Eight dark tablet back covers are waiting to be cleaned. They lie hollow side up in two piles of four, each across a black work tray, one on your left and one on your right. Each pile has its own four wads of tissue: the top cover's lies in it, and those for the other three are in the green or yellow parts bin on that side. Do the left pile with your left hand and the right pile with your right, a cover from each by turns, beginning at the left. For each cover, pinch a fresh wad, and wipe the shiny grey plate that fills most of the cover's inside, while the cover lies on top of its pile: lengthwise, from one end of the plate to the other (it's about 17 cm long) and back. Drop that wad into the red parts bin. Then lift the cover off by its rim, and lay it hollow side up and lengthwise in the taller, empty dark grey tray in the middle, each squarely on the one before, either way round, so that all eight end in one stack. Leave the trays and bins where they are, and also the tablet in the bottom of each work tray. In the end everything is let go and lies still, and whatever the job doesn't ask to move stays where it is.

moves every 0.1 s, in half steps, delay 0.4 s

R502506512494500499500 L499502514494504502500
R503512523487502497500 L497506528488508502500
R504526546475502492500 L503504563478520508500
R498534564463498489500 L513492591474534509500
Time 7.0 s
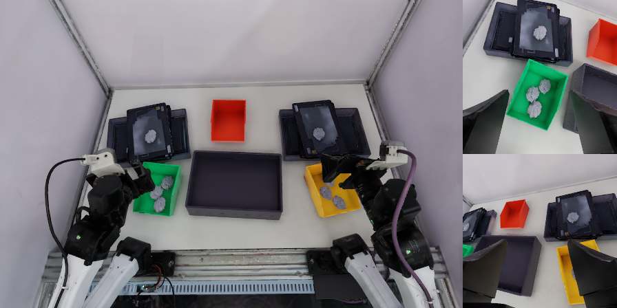C559 R566661343482508598594532514087 L426682344486537592596482522087

R503532576456498487495 L519472614472548510495
R509524580453500484495 L517452624472552510495
R514520579450502484493 L506448620469552513492
R517522580446502482500 L498456613462552513495
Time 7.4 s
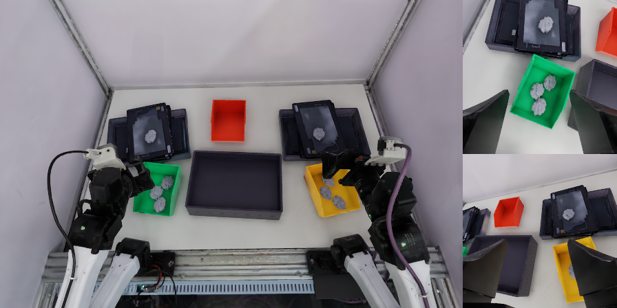C559 R567666349486520597595531507087 L424689348486552584597488523087

R521524573441504482493 L493470592451550512492
R526528566438506481495 L487478573443546513495
R529534570431506479493 L485508592445542512492
R533540574426508476500 L483540618449538511495
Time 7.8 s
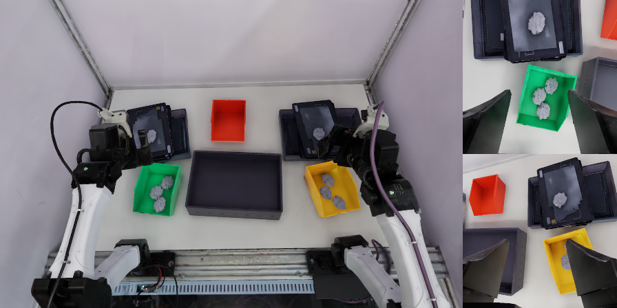C559 R569674365492552585597524495079 L424686371501572569600497503077

R530560600434508477493 L488576611460530507495
R526584619442506480500 L490594594468522505500
R523604597453504484500 L497570541478516502500
R524602576464504488500 L503532516490510500500
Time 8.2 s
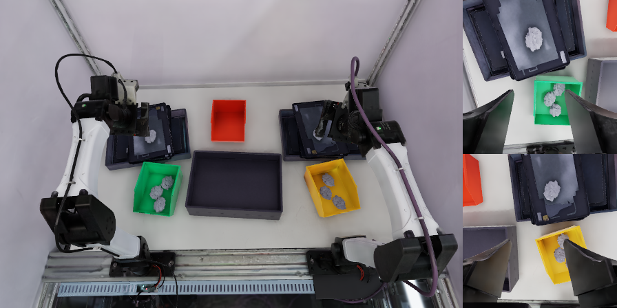C559 R571679378497576565598514487072 L422686388506586550599501486069

R524566535478502492500 L502496506500506500500
R522528511489502493500 L504480505
R518496503 L501480504
R514482501 L501480504
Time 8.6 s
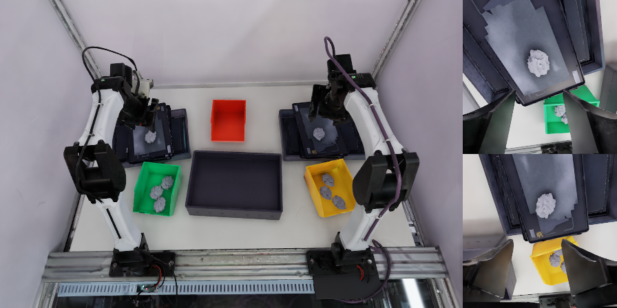C559 R572698397504592540598503483068 L421703399507594533598500478067

R511482501 L501480504
R513482503 L501480504
R513482503 L501482504
R511482501 L501488502
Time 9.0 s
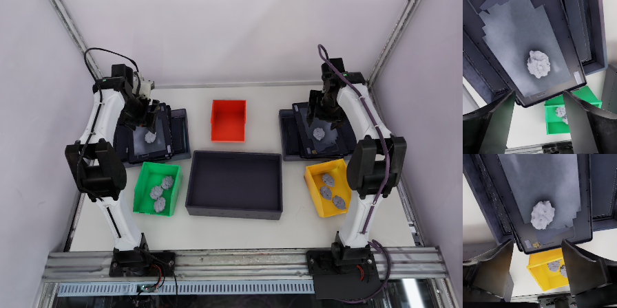C559 R573704398505594534598502482068 L421703399507594533598500478067

R511484501 L502494499
R510488500 L503498497
R506494498
R503496497
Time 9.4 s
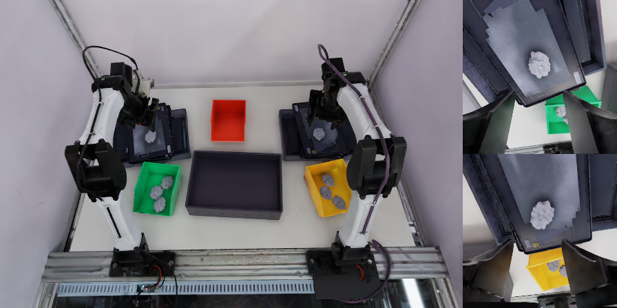C559 R574702399506593535598501482068 L421701400507594535597501477067

hold
hold
hold
hold
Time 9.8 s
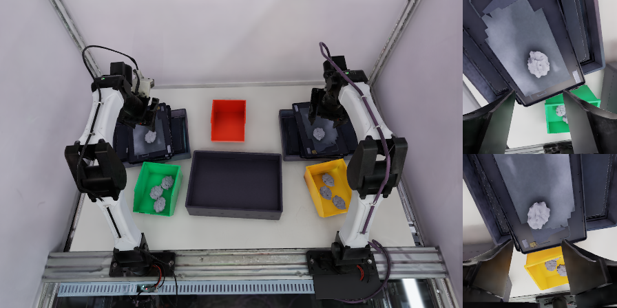C559 R575701399507593535598499482068 L421701400508594534597500477067

L500506503500496500500
L499516506498490501500
L500540513496482501500
L499562521493472501500
L499578524490474503500
L498594523485478504500
L500590516485484504500
L500578513488488505500
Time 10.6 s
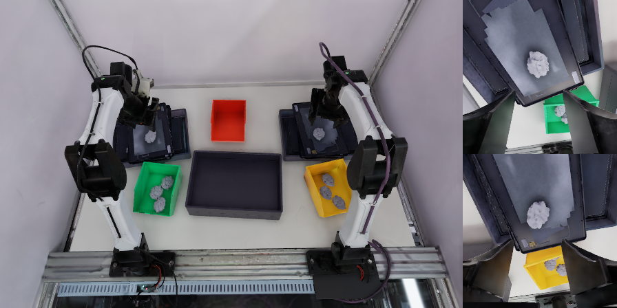C559 R575702398507593535598499482068 L421702400508593535598499481067

L499564508494492505500
L499558508495494504500
L499556506495494504500
L498554507495494504500
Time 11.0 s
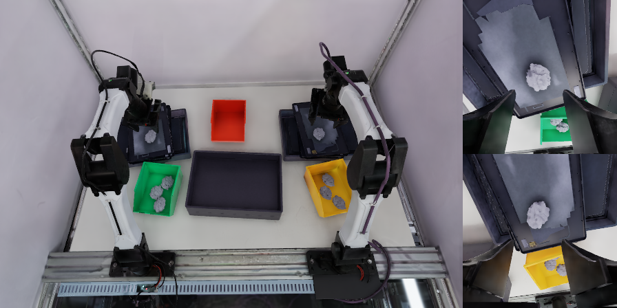C559 R575702398507593535598499482068 L421711403506595530599498487067

L498548504495494504500
L498544501494494505500
L499538498494496505500
L499536498494496505500
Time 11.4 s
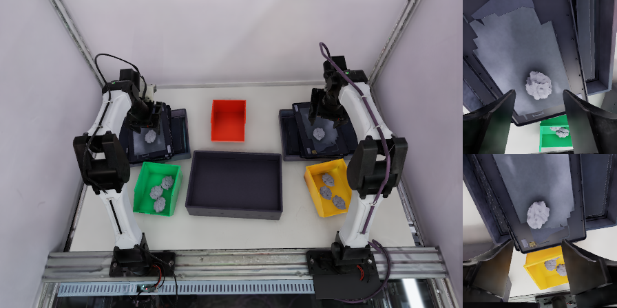C559 R575702398507593535598499482068 L421714405506595531599498488067

L497536497494496505500
L499536496494496505500
L499532496494496505500
L499522496497496503500
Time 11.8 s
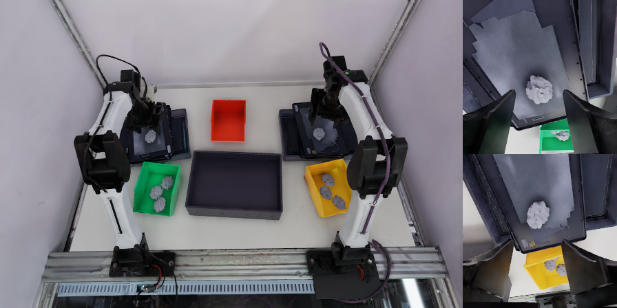C559 R575702398507593535598499482068 L421715405506595531599498488067

L498508501
hold
L497492503
L498492501
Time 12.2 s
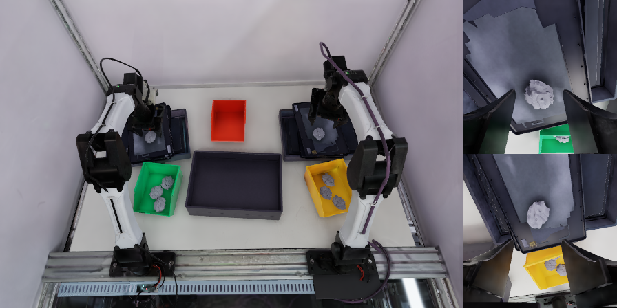C559 R575701398507593535598499482068 L421720404503596528599500489067

L499494498
L499492498
L499494498
L499494498
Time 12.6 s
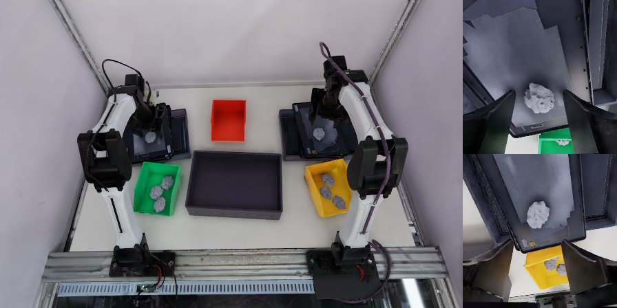C559 R575701398507593535598499482068 L421721405503596529600500490067

L499494498
L500494500
L502494499
L502494499
L502494499
L500494500
L500494500
L499494498
L500494500
L500496500500500500460
L502494499500500500460
L500494500500500500460
L499496498500500500480
L499496498500500500480
L500496500500500500480
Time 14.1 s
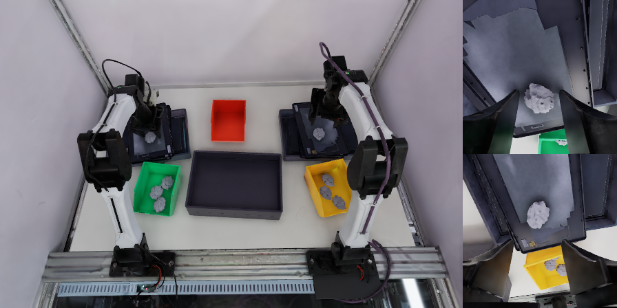C559 R575701398507593535598499482068 L421721405503596529600500490032

hold
hold
L500484503510500500490
L499468506522500498490
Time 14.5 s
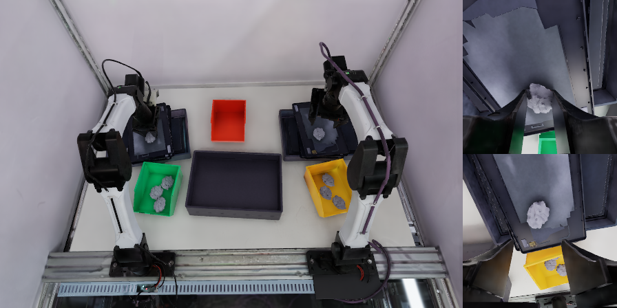C559 R575701398507593535598499482068 L421720404503596528600500490032

L502456509536504496490
L504450517548508492490
L510458525552518488490
L513468528553528485490
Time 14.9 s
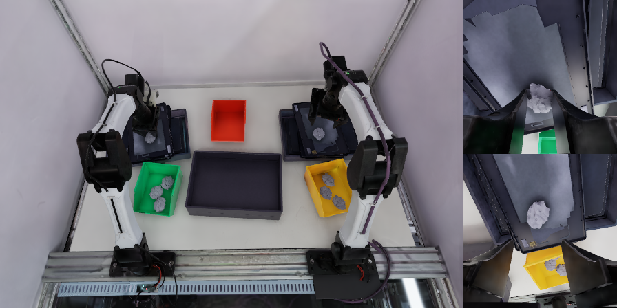C559 R575701398507593535598499482068 L421718403502595531600501490032

L516482523548538483490
L522488518546546483490
L527488511544556482490
L534486506544562482490
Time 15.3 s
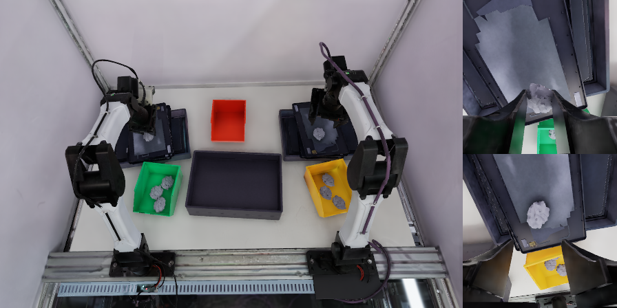C559 R575701398507593535598499482068 L422710401509586550599498485032

L533486496546568480490
L531488487546572480490
L525494480547572479490
L519498476549572481490
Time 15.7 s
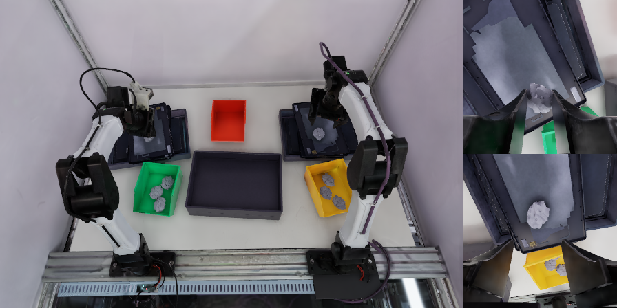C559 R575701398507593535598499482068 L424709400525577558594494468032

L505514481545558486490
L493526488541544490490
L498536491529532491490
L506542492519522492490
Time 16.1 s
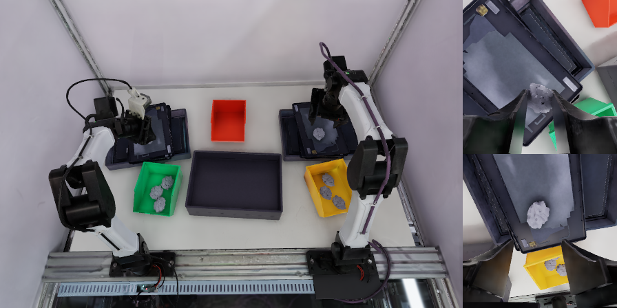C559 R575701398507593535598499482068 L425709395550562560580494440032

L515542493512518493490
L518544488506514492490
L514540489504510492490
L512536490502508493490
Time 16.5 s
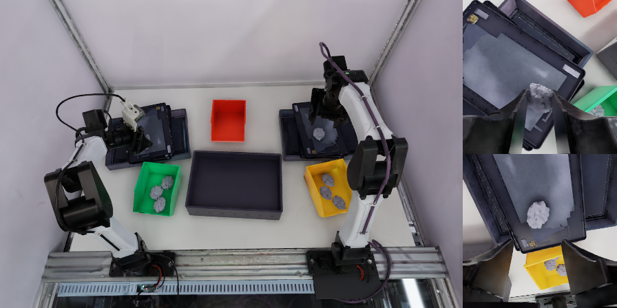C559 R575701398507593535598499482068 L422712392558555561573500431032

L511528494502508493490
L509522495502506493490
L509520498502506493490
L509520498502506493490
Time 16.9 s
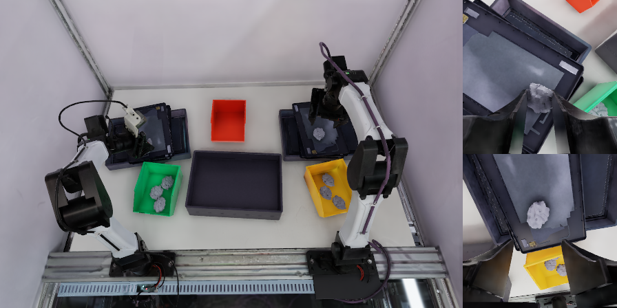C559 R575701398507593535598499482068 L424715390560554559571500429032

L509518498501506492490
L509518498501506492490
L507518496499506493490
L507518496499506496490
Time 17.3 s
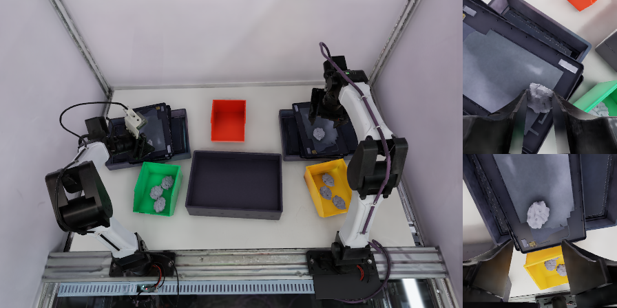C559 R575701398507593535598499482068 L424716390560554560570500429032

L507518496
L506518498
L503518497
L503518497
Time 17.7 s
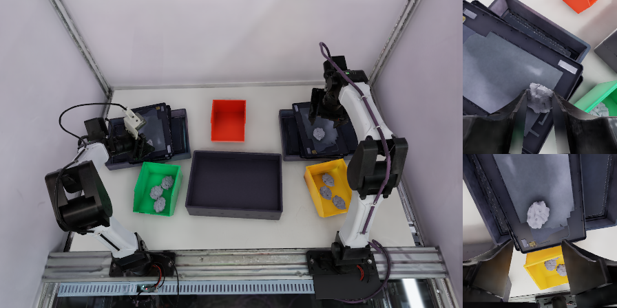C559 R575701398507593535598499482068 L424716390562551560569500428032

L503518497
L501506504
L499492511
L494492531
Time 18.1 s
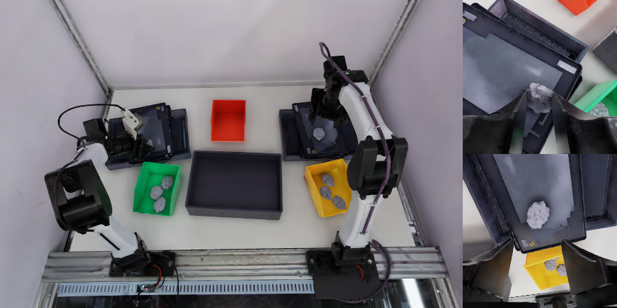C559 R575701398507593535598499482068 L424716390563549560569499427032

L490494550
L484494568
L479494575499496506490
L476496577498496507490
L472496580499494508490
L471496584498494510490
L471498581498492510490
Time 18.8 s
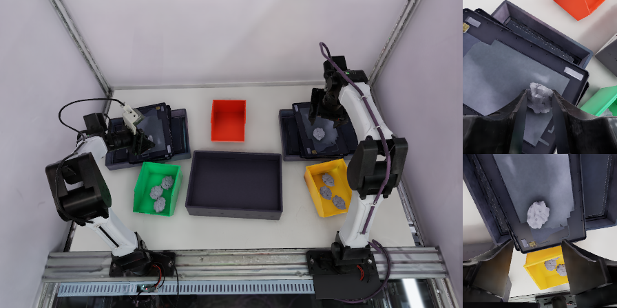C559 R575701398507593535598499482068 L423715397566548557567496426032

L471498578498492510490
L471498575496492511490
L471498575496492511490
L471500578496492511490
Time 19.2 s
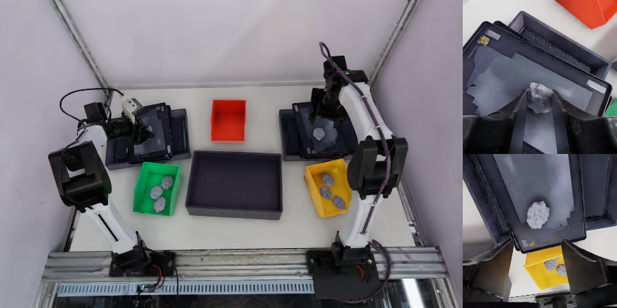C559 R575701398507593535598499482068 L421715408567547557566496425032

L473500574495492509490
L473500571494492508490
L475502567492492509490
L477502563492492509490
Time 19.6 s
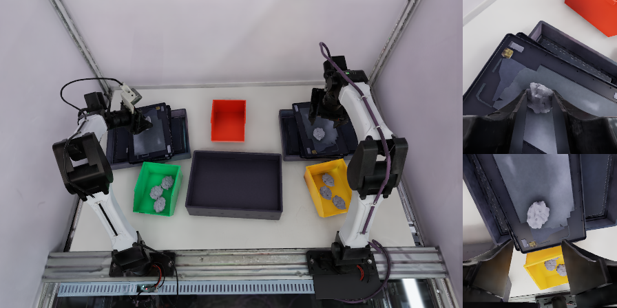C559 R575701398507593535598499482068 L418715419567547558566498425032

L481502547491492508490
L484502531491492508490
L491504508491492508490
L495504494492492509490
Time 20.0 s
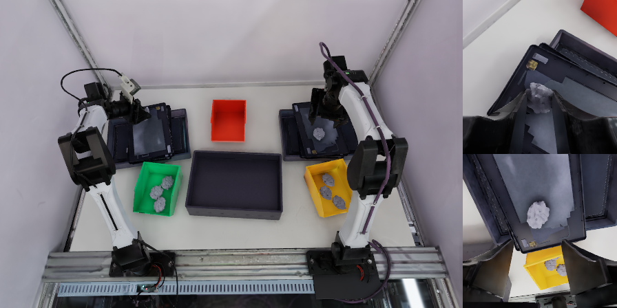C559 R575701398507593535598499482068 L415715430567547558566499425032

L500504472494492508490
L505504452494492508490
L510504430491492508490
L512506415484490506490
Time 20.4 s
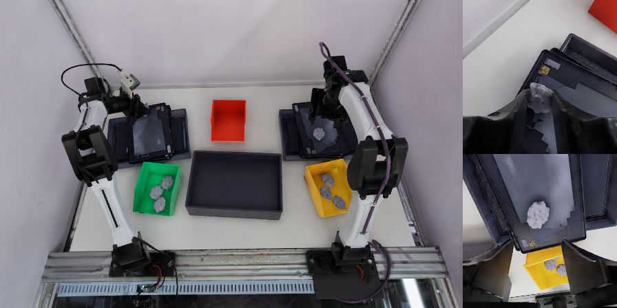C559 R575701398507593535598499482068 L414715433567547558566498425032

L513506409483490504490
L511506410483490504490
L511506410484490503490
L511506410484492503490
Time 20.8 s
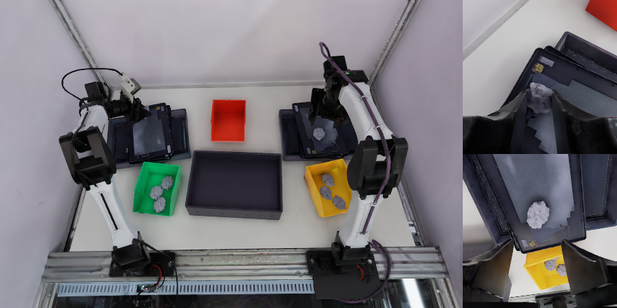C559 R575701398507593535598499482068 L416715428566546560566503425032

L511506410484492503490
L510506409484492503490
L510508409484492503490
L510506409484490503490
